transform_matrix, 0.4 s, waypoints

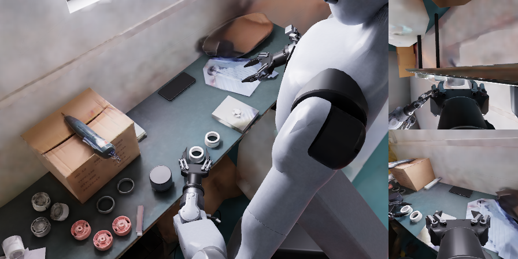R 297 -334 189, 79 20 -58, 24 -97 -1, 90. L 356 -37 49, 36 -93 -6, 93 36 0, 67. Camera 36 691 1018, 28 -62 -74, -91 -41 0
right matrix: 0.564 0.236 0.791 0.297 0.128 -0.972 0.199 -0.334 0.816 -0.011 -0.579 0.189; gripper: 0.090
left matrix: -0.023 0.932 0.361 0.356 0.053 0.361 -0.931 -0.037 -0.998 -0.003 -0.058 0.049; gripper: 0.067

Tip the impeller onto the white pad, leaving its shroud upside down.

left matrix: -0.022 0.932 0.361 0.343 0.053 0.362 -0.931 -0.004 -0.998 -0.002 -0.057 0.106; gripper: 0.068
